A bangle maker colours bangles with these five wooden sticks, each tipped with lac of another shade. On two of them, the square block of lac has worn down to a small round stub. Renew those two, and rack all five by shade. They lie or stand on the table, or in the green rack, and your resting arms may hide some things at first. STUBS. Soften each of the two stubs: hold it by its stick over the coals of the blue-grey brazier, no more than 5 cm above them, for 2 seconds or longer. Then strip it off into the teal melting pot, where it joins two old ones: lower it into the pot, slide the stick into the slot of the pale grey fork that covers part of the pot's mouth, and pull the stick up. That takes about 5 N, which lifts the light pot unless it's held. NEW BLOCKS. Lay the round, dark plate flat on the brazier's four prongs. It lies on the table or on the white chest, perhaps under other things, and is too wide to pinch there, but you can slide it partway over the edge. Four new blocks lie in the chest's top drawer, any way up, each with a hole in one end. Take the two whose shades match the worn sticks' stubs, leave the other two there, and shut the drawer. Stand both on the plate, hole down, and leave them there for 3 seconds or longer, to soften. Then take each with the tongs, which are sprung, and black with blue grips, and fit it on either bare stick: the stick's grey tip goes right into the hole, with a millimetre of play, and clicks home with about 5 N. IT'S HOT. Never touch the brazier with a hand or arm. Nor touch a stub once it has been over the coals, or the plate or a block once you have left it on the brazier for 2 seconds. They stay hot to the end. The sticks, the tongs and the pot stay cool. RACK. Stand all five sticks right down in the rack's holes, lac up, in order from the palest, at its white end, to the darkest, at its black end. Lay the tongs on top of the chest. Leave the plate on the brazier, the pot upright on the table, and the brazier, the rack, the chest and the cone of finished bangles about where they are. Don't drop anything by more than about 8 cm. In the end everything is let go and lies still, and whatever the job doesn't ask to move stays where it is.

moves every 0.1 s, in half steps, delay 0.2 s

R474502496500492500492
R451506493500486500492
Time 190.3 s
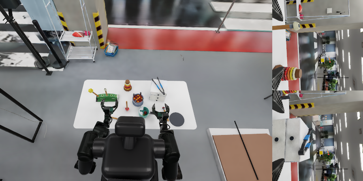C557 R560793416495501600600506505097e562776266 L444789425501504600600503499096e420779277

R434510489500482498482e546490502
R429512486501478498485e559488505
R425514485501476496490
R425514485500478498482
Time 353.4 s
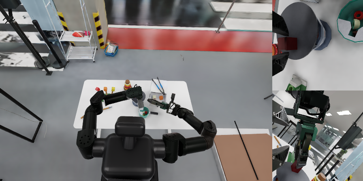C557 R528771407407499537522577559047e617730314 L501798433488590543404500473042e434727365

hold
hold
hold
L501488496
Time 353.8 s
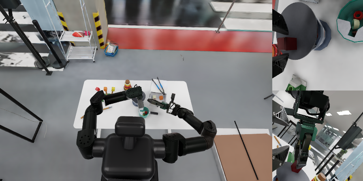C557 R528771407407499537522577559047e617730314 L501799433488589543404500473045e434727365

L503476493
L506464492
L504460493
L506450488
L505440487e492462508
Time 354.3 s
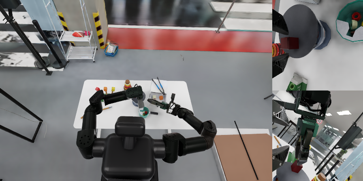C557 R528771407407499537522577559047e617730314 L501794431488590543404500473045e433725365

L508444490e494460508
L503452495
L501476498
L502490500
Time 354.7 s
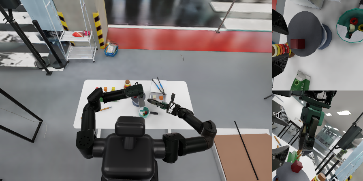C557 R528771407407499537522577559047e617730314 L502784428488590543404500473045e431720366

hold
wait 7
R503502503496502493500 L500496498495494497500
R506506509495504487500 L499496496492490494500
R512502518496508481500 L499494494487482487500
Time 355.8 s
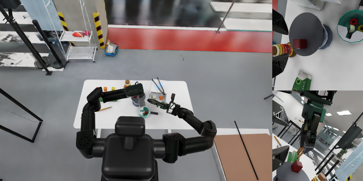C557 R528772407407500537523578558047e617729313 L502782427488590542404500473045e431719366

R516504523492510475500 L500494490482478484500
R518502523491510471500 L498490492481474482500e494486501
R518502525493510469500 L498490490481472482500e492482502
R519502522493510469500 L493486496484474483500
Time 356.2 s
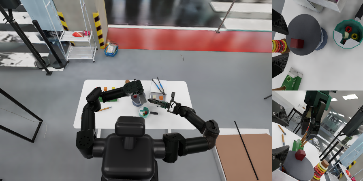C557 R531775410411518542539576551047e619725313 L503781425493595531409506460045e430719366

R519502522493512469500 L496490493481474482500
R519502520493512469500 L498490490479472482500
R519502518493510469500 L498490490479472482500e492488502
R519502520493512469500 L498490492479474482500e490484500
